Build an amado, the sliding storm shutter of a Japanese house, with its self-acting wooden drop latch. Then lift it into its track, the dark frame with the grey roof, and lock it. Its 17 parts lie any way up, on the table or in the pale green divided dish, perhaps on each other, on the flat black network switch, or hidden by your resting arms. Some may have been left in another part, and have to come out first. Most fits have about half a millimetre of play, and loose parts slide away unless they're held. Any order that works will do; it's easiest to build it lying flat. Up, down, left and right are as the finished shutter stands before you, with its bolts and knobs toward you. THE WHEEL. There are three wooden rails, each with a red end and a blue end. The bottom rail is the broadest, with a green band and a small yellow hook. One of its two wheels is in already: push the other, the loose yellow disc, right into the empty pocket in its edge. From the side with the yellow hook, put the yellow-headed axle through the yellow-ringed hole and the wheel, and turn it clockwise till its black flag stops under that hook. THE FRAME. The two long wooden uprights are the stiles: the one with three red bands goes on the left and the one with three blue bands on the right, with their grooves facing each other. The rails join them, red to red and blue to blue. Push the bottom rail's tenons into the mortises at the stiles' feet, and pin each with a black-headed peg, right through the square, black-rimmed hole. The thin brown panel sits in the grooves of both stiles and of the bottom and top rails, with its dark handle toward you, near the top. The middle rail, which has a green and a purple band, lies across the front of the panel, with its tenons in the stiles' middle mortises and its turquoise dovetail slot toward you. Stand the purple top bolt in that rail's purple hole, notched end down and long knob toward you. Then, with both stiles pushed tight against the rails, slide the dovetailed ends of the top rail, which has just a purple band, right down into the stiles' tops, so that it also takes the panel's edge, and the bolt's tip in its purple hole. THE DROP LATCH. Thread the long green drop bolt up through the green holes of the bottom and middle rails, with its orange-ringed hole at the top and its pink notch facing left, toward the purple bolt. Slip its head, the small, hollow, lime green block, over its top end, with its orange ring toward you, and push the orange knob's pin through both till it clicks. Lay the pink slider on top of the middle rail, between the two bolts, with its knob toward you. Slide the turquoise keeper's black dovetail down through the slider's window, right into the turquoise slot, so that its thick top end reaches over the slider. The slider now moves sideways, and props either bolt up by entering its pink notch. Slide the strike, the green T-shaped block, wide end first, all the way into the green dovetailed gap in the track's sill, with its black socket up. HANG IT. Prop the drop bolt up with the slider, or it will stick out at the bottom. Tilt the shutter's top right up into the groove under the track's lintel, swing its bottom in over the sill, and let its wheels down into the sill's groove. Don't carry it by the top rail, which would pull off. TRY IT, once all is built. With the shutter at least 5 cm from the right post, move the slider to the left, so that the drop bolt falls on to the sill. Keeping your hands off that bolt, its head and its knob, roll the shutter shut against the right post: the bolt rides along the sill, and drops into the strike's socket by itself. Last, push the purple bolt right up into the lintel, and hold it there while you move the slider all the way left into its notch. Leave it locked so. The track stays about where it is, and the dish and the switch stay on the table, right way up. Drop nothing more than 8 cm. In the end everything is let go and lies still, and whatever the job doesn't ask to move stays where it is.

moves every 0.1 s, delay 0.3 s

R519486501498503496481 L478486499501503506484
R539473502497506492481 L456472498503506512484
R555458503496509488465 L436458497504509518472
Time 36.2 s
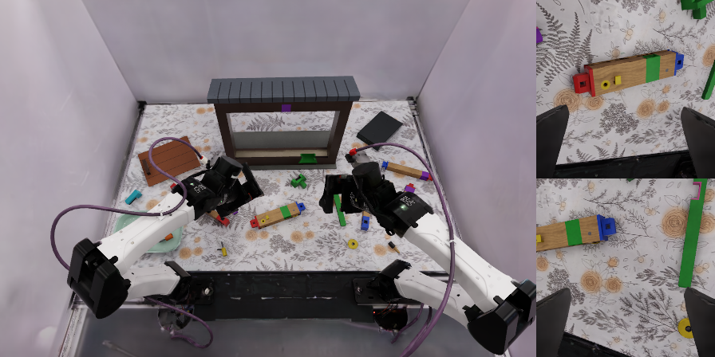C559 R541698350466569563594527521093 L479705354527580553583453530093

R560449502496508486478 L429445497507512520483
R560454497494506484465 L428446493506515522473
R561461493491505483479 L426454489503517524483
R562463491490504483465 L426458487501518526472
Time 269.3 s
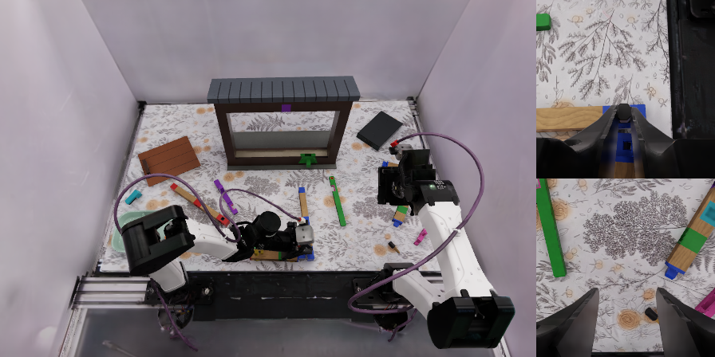C559 R579702355501582557600500498047 L527725321593537503504499400012

L498506499
L498506499
L497507500
L497507500
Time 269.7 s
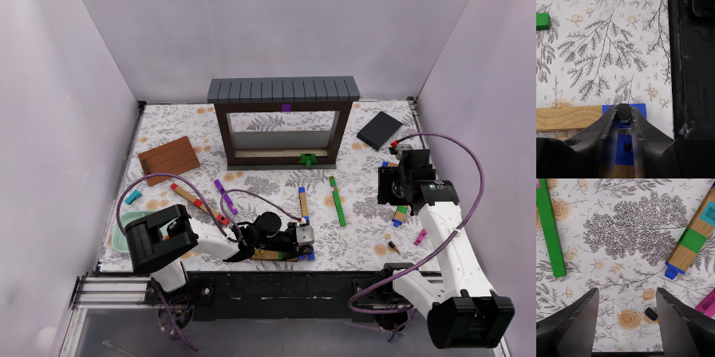C559 R579702355501582557600500498047 L527726321593537503503499400012

L496507500
L496507500
L496506500
L496506500
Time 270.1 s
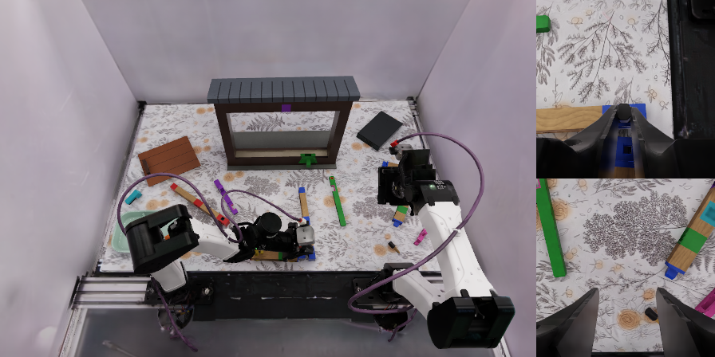C559 R579702355501582557600500498047 L527726321593536503504500400012

L497504500
L497503499
L497503499
L498503499
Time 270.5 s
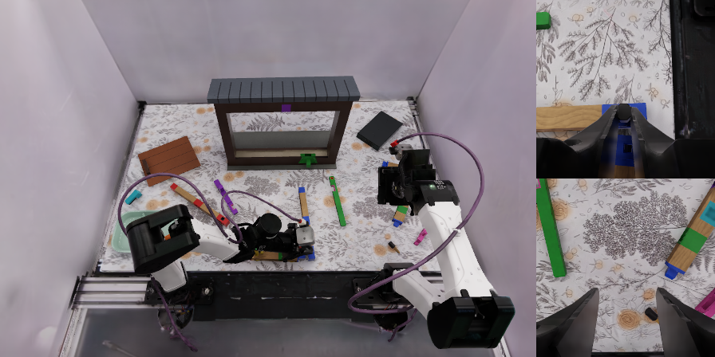C559 R579702355501582557600500498047 L527727321593537504504500400012

L499502500
hold
hold
L500500499
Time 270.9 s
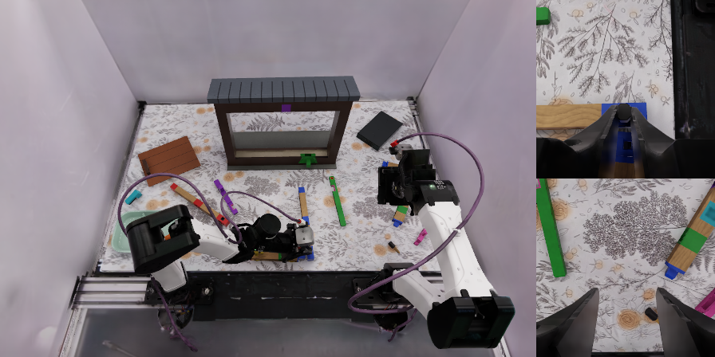C559 R579702355501582557600500498047 L526727321593537504505500400012

hold
L500500499500500500528
L500500499500500500528
L501500499500500500526
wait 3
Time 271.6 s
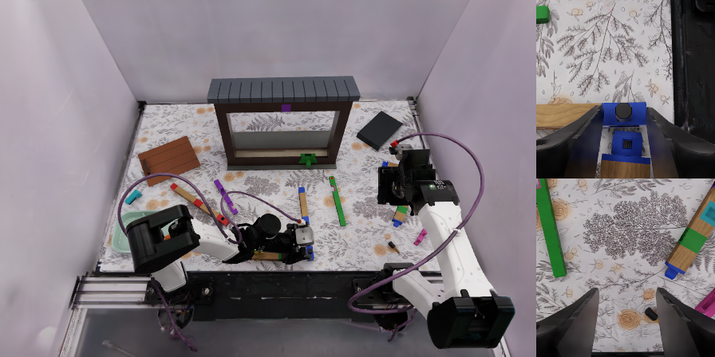C559 R579702355501582557600500498047 L526728321592538504505499400038

hold
L497494500
L494489500
L487479500
L482469500
L484475500
L488488500
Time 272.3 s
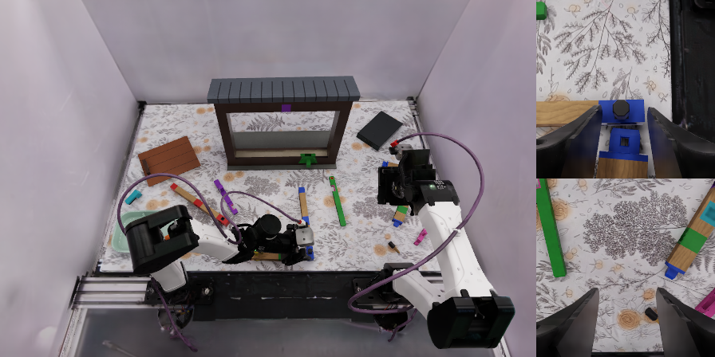C559 R579702355501582557600500498047 L526727321592539504505499400039

L492503499499501503500
L493509499499502504500
L495506499499502502500
L496504500
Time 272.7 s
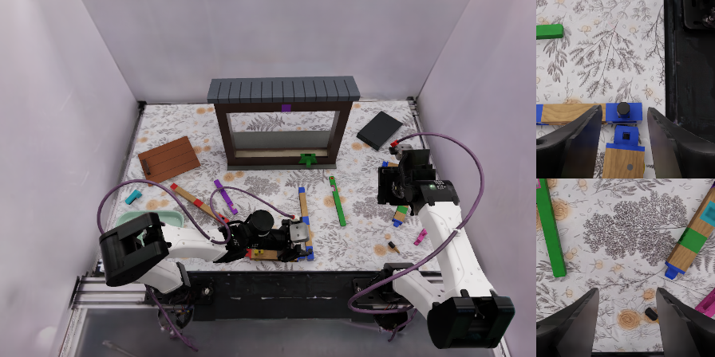C559 R579702355501582557600500498047 L523718321593535506506500400039

L497502500
L498501500
hold
hold
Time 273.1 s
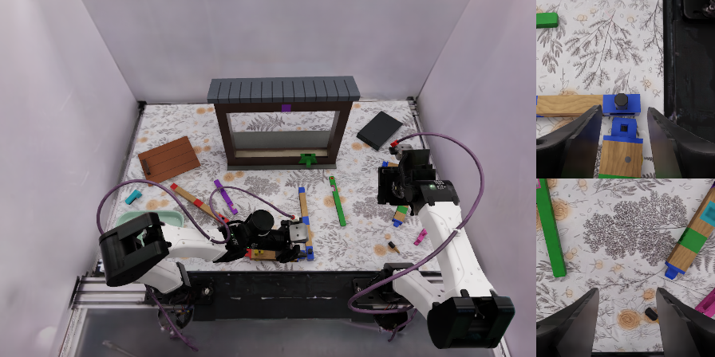C559 R579702355501582557600500498047 L522720321593538505505499400039

hold
hold
R477506504492498504500 L503498501500498511500
R454512509485496507500 L505495502498497523500
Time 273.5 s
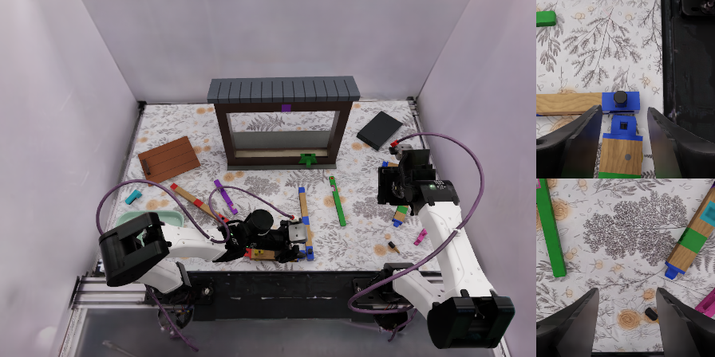C559 R579702355501582557600500498047 L522720320593538503504499400039

R437517509479495509500 L508494503499496532500
R434519507477497508500 L510492504500497537500
R440521498478501505500 L498508501500497532500
R441515493480502504500 L486522499499497526500
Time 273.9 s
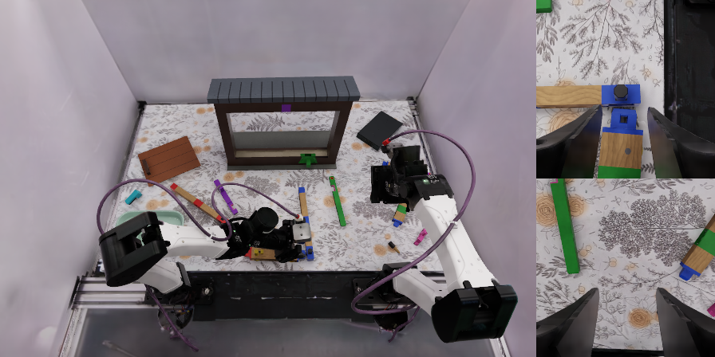C559 R572703356495586551600504503047 L523720321588547503505498400039

R442516489481503501500 L479522497499497517500
R444520485480503499500 L487510498501498509500
R446523479480503496500 L495502500502498504500
R448524475481503495500 L499499500502499502500
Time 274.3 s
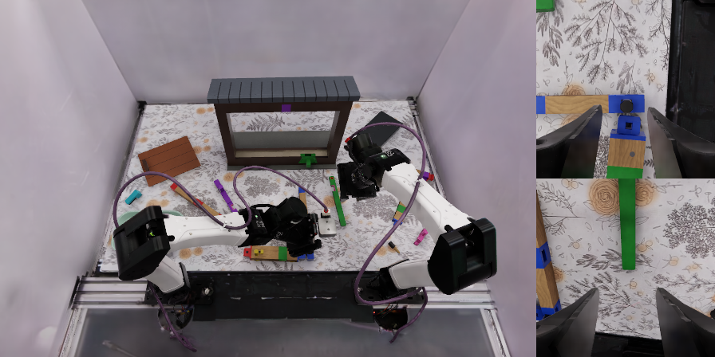C559 R552711358490595530599508508047 L526718322575566504506498400039

R450525470482503493500 L501498500
R451527466483503491500 L502496500
R468518474487504492500 L503495501
R485508483492505494500 L504495501
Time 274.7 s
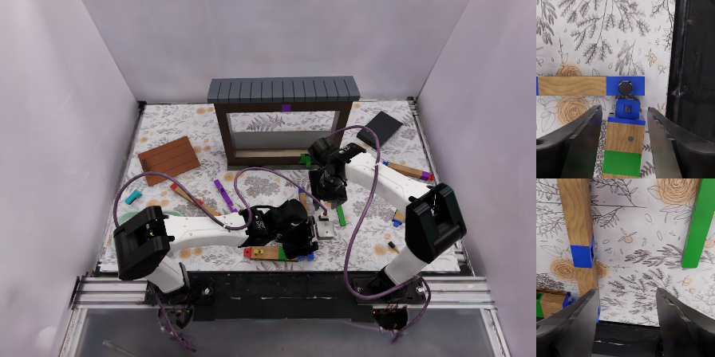C559 R534720354493599512599506509047 L523721321570571505508499400039

R501499491495505497500 L504495501
R506494496497505498500 L504495501
R506494497498503498500 L504495501
R505494497498503498500 L503496501
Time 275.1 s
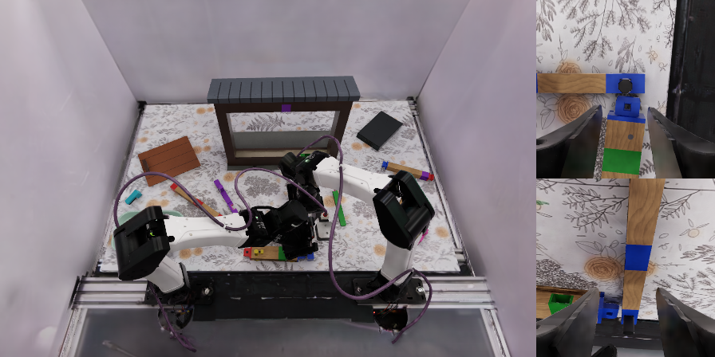C559 R521727347498600502600502510047 L522721321569572505508500400039

R505494497498502498500 L502497500
R503496498 L501498500
R502497499
hold
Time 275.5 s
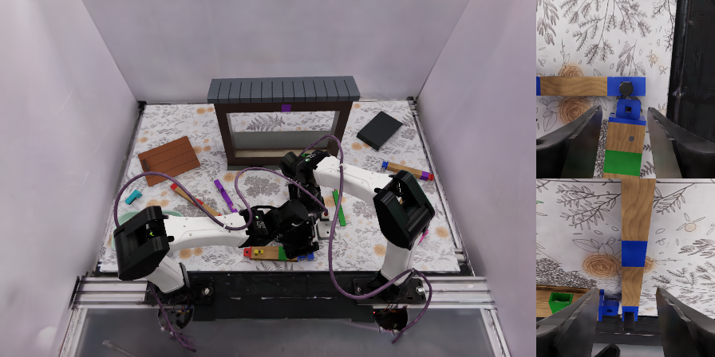C559 R522726346500600500600500506047 L523720322570571506508500400039

hold
hold
hold
L505506500
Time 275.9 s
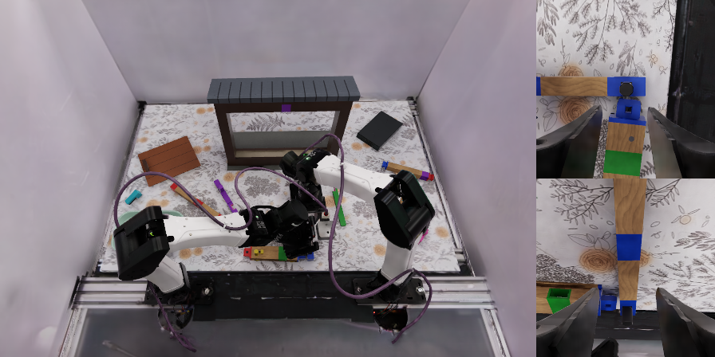C559 R523726346501600499600499506047 L523720322570571506508500400039

L507512499
L510517499500500498500
L508519499
L505520499
L502521499
L500523498
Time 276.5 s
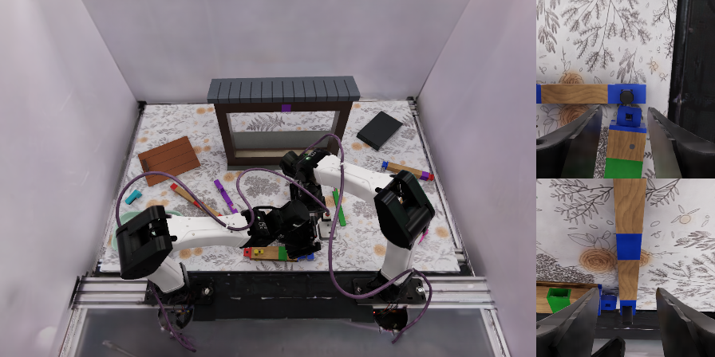C559 R523725346501600499600499506047 L525721322572569506507501400039

L498526497499500503500
L497527496499500503500
L497526496499499503500
L496524497498499503500
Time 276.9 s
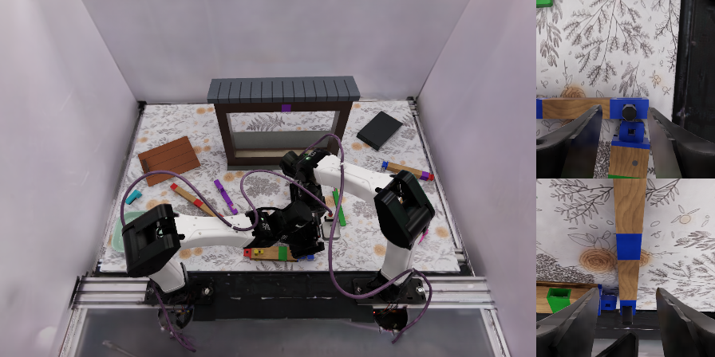C559 R523725346501600499600499506047 L529722323574567506507501400039

L495521497498499503500
L494519498498499503500
L493518498498499503500
L492518498498499504500
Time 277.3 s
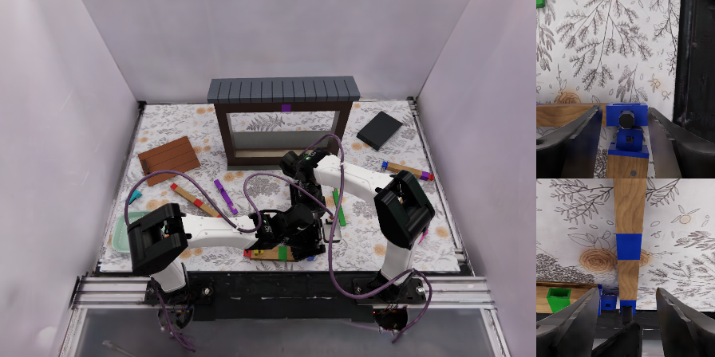C559 R523725346501600499600499506047 L529725322574567506506502400039

L491518497498499504500
L491519497498499504500
L492517498498499504500
L495510499499499503500
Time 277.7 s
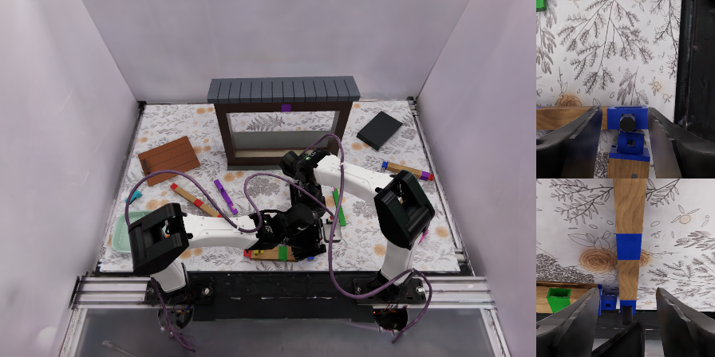C559 R523725346501600499600499506047 L530725322574567506506502400039

L499502500
L501498501
L501498501
L501498501
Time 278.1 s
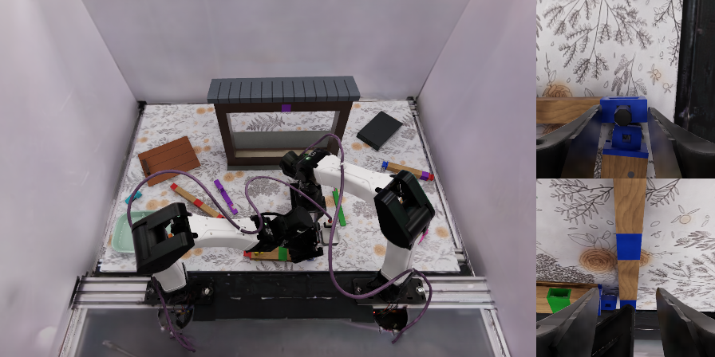C559 R523725346501600499600499506047 L528730321571570505506500400039

L501498501
L501498501
L501498500
L501498500
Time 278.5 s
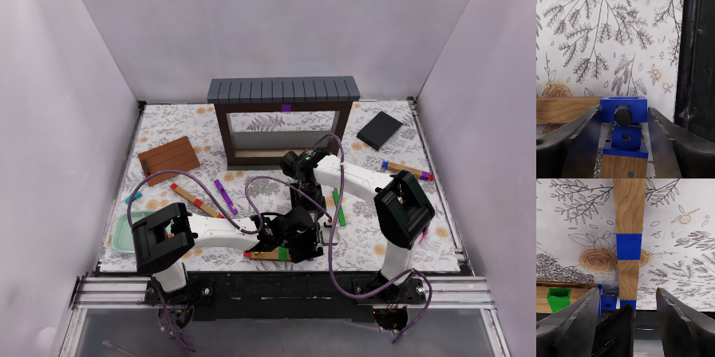C559 R523725346501600499600499506047 L528730321571570505507500400039

L501498500
L501498500
L501498499
L501498499
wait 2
L500498501
L500498501
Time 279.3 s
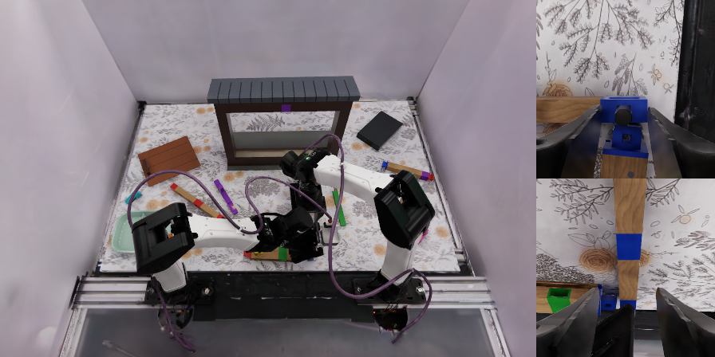C559 R523725346501600499600499506047 L528730321571570505507501400039

hold
R501509500 L500498501
R501516501 L500498501
R502521501
R504521499
R506522497
R506522497
R507524496498500497500
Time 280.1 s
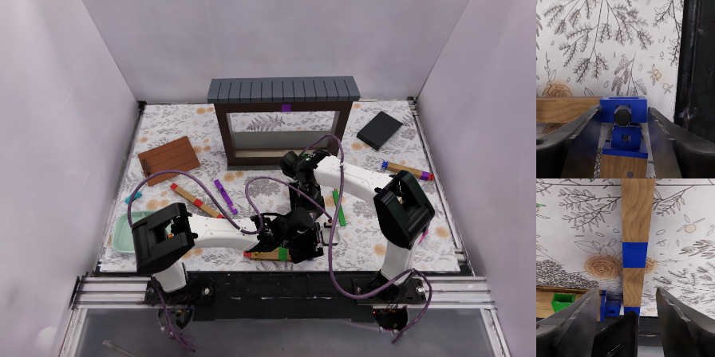C559 R522727347499600501600501506047 L528730321571570505507501400039

R508524496497500497500
R507523496497500497500
R507522496497500497500
R507522496497500497500
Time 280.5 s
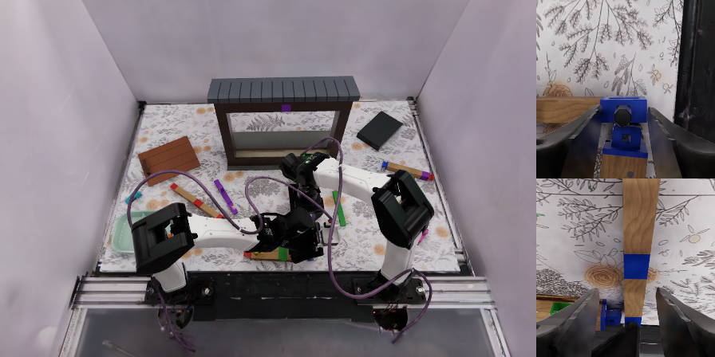C559 R522730347498600502600502506047 L528729321571570505507501400039

R508519495497500496500
R508516495497500496500
R508514494497500496500
R509513494497500496500
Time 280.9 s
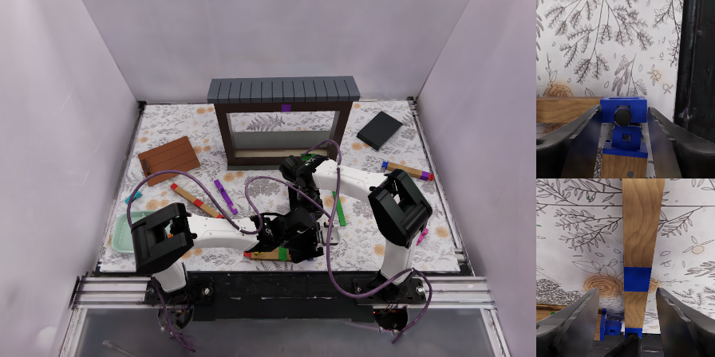C559 R521733348497600503600503505047 L528729321571570505507501400039

R509513494497500496500
R508511494497500496500
R506507497498500498500
R503503499
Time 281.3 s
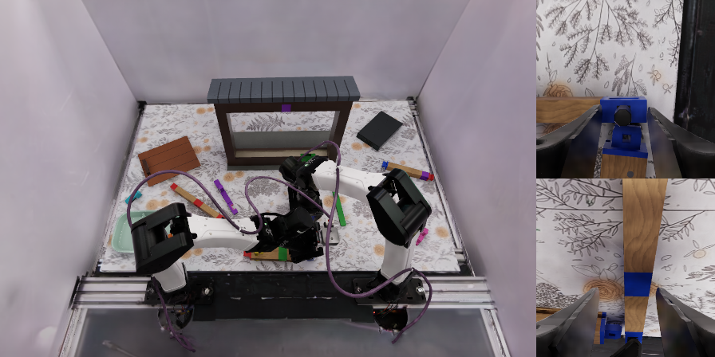C559 R522734347498600502600502505047 L528729321571570505507501400039

hold
hold
hold
R500498501
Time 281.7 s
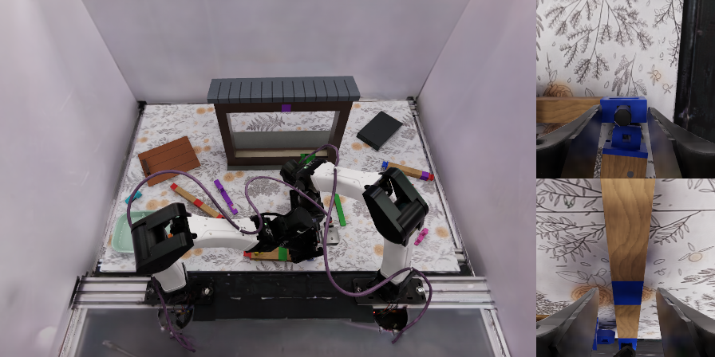C559 R523737346500600499600500505047 L528729321571570505507501400039

hold
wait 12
L501500500500500500461
L501500500500500500461
L501500500500500500474
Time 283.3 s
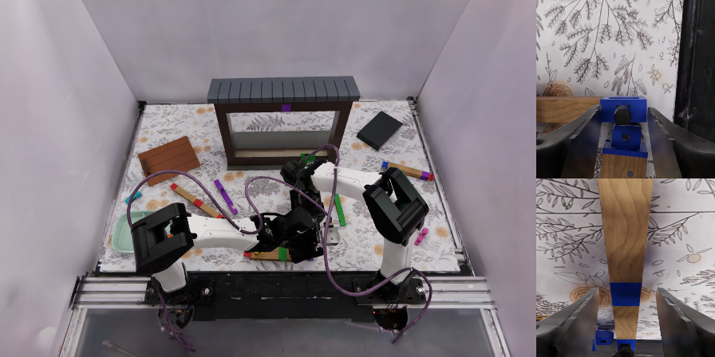C559 R524737346500600499600500505047 L528729321571570505507501400039

L500500500500500500489
L500500500500500500489
L500500500500500500489
hold
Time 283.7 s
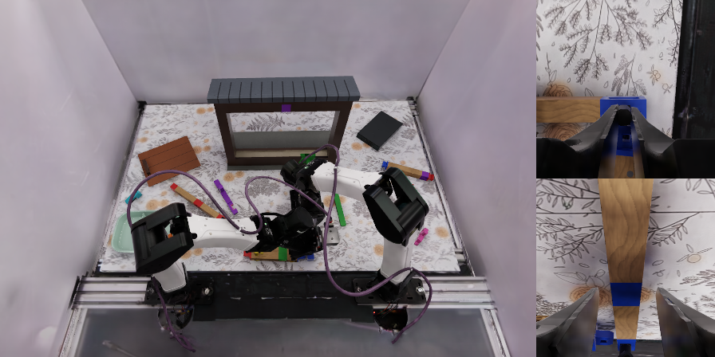C559 R523736346500600500600500505047 L528729321571570505507501400012

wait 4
R500500500500500500460
R500500500500500500460
R500500500500500500463
R499500500500500500481
R500500500500500500481
R500500500500500500481
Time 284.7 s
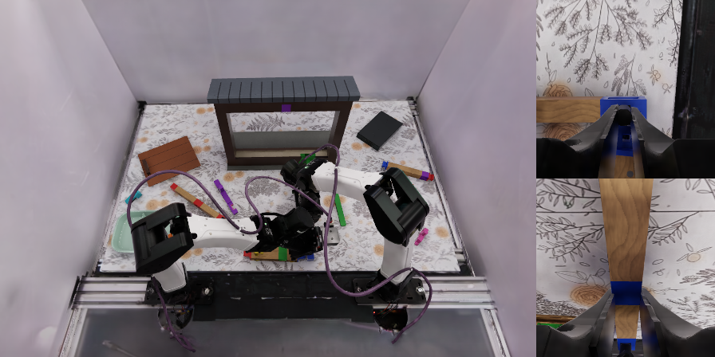C559 R523736346500600500600500505020 L528729321571570505507501400012

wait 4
L500497500
L500493500
L500493500
L500494500
L500494499
L500493499
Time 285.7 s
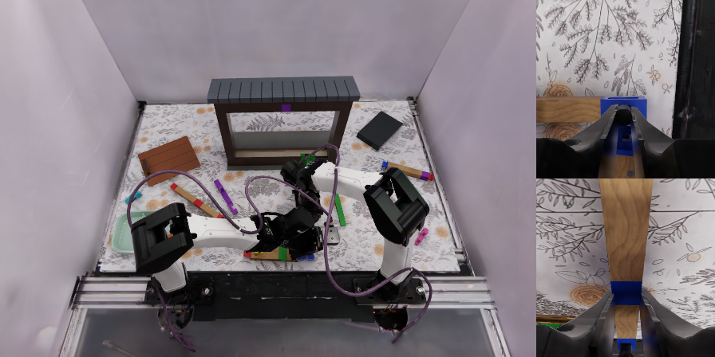C559 R523736346500600500600500505020 L528729321571570505507500400012

L500491500
L500490500
L500493500
L500496500
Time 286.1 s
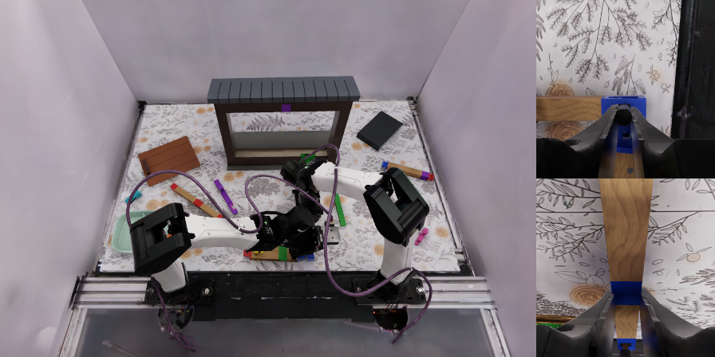C559 R524736346500600500600500506020 L528727321571570505507500400012

L500495500
L500493500
L500490500
L500489500
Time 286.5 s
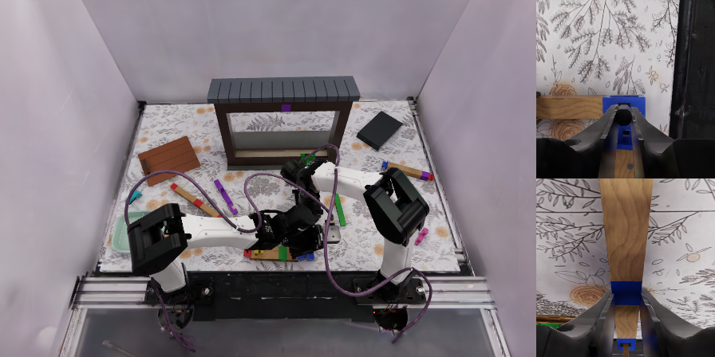C559 R524736346500600500600500506020 L528726321571570505507500400012

L499489500
L499490500
L498494500
L499497499
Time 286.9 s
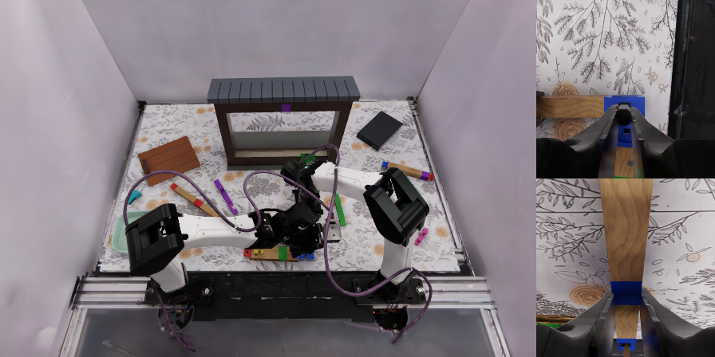C559 R524736346500600500600500506020 L528723321571570505507501400012

L499499499
hold
hold
hold
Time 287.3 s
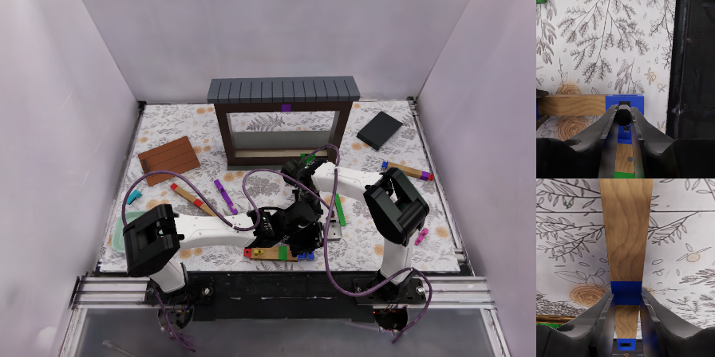C559 R524736346500600500600500506020 L528721321571570505507501400012

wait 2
L492499500500501500490
L483500500500503501490
L475501499500504502490
L469506498500506504490
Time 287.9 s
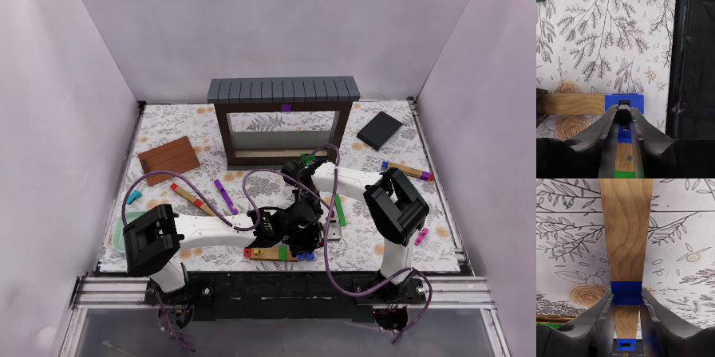C559 R524736346500600500600500506020 L528721321571570505507500400012

L463515497499506506490
L462520496498507508490
L462521495498507508490
L463520495498507507490
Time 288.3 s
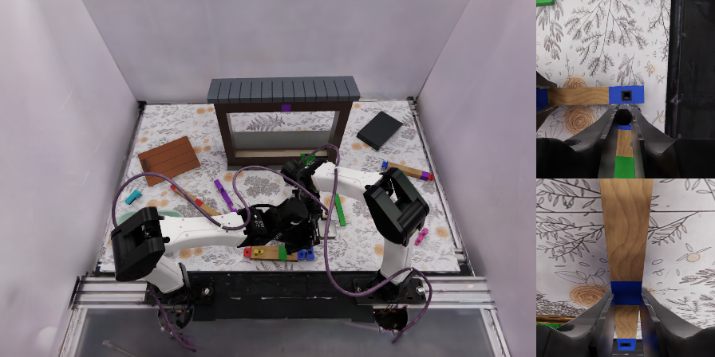C559 R524736346500600500600500506020 L523716322573568504504502400012

R501500499500502500490 L471521494498506506490
R503499498500504500490 L479522494498505506490
R506499498500506500490 L486523494498504505490
R508499497500507500490 L488525495498502505490
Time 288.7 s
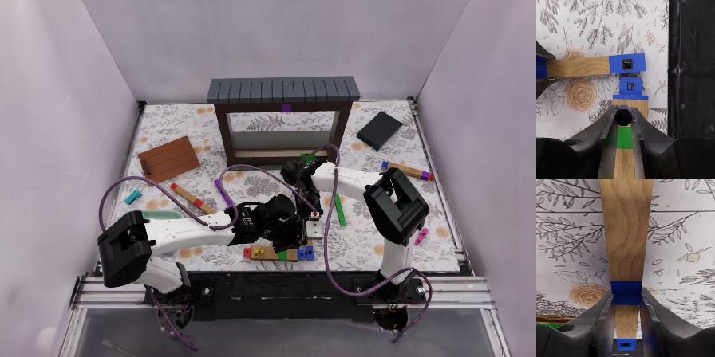C559 R524736346500600500600500506020 L515717322572570501499502400012

R509500495500508499490 L487526495497501506490
R509501494499508499490 L488525496497501506490
R507501495499506499490 L489523497497501506490
R505502496499504499490 L487524496497501507490
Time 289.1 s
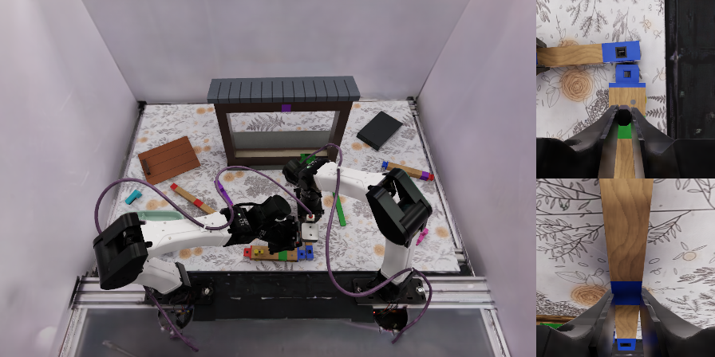C559 R524736347499600501600501501020 L513719321571571499497502400012

R504502497 L485526495497501508490
R503502496 L484528495496500509490
R503502496 L482530494496500510490
R503502496 L482531494496500510490
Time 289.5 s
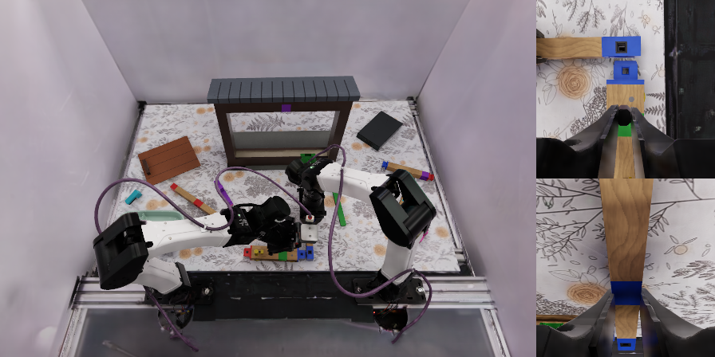C559 R525735346499600501600501497020 L513720320570571499497501400012

R503502497 L481531494496500510490
R502501498 L481531494496500511490
L482528495496500510490
L484526496497500509490
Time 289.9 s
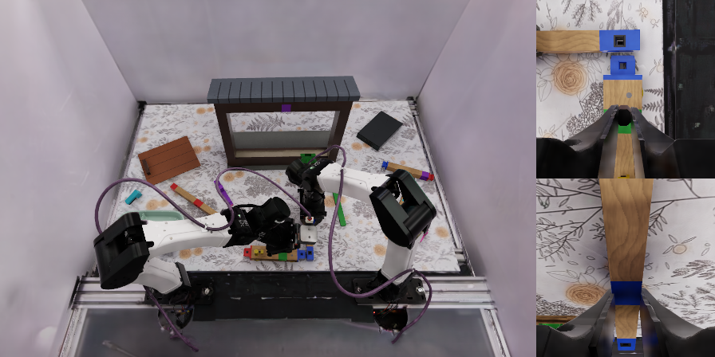C559 R526736346500600500600500496020 L511721320568573498497500400012

L485524497497500508490
L486522497498500507490
L487522497498500507490
L487522497498500507490
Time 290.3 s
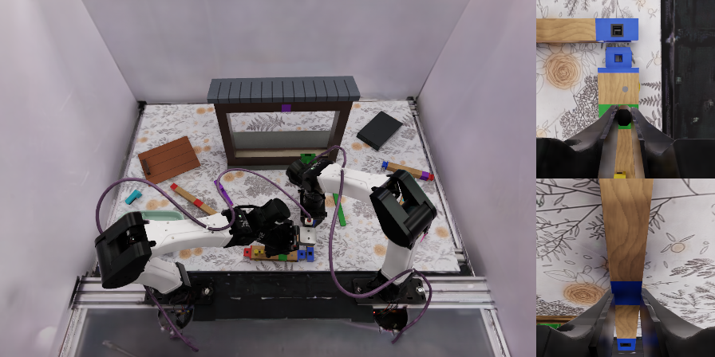C559 R526736345500600500600500495020 L510723319566575497497499400012

L488520498498500506490
L489519498498500506490
R498500500500500502490 L489519498498500506490
R496500500500500503490 L489519498498500506490
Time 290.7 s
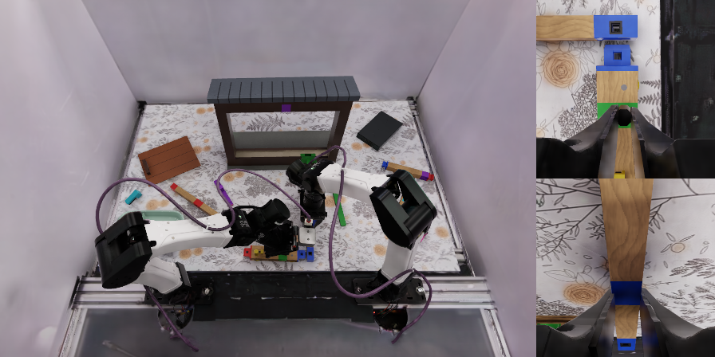C559 R526736345500600500600500495020 L510724319566575497497499400012

R496500500500500503490 L489519498498500506490
R496500500500500503490 L489519498498500506490
R496500499 L489519498498500506490
R496499499 L489519498498499506490
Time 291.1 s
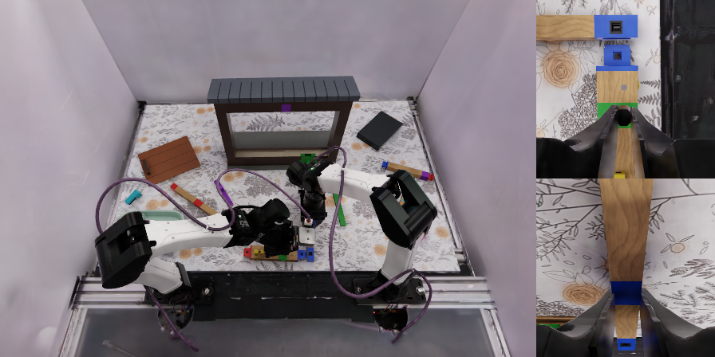C559 R526736345500600500600500495020 L510724319566575497497498400012

R496499499 L489519498498499506490
R497499499 L489519498498499506490
R497499499 L489519498498499506490
R497499499 L489519498498499506490
